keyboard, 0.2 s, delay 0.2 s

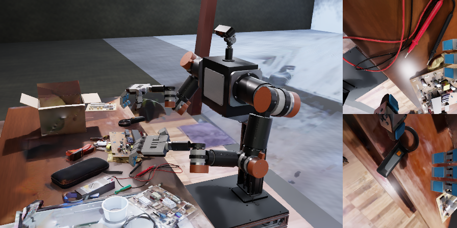R -254 730 2127, 0 100 0, 64 0 -77, 82, tips -101 -51 144, -127 -151 145, -100 -168 142, -70 -182 139. L -73 774 1540, 23 86 45, -93 33 -15, 125, tips -103 41 146, -145 186 137, -117 205 135, -85 217 135. Base. Head 0 40. Camera 838, 0 34 94, 100 0 0

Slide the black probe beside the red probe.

R> z2 L> a1 r11 x1
